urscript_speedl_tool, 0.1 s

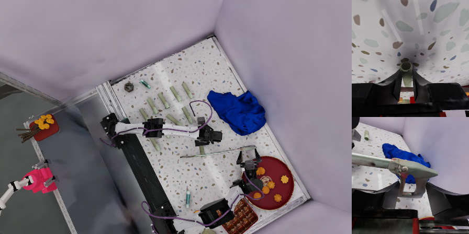R 393 1312 35, -10 -1 100, 92 -38 9, 69. L 149 1420 71, 1 100 1, 99 -1 15, 25. Camera 1434, 0 99 16, 100 0 0

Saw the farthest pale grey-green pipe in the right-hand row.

speedl(in_tool([-0.012, 0.015, 0.018, 0.09, 0.07, 0.12]), a=5) # right
rq_move(169) # right
speedl(in_tool([0.000, 0.000, 0.000, 0.00, 0.00, 0.00]), a=5) # left
rq_move(255) # left
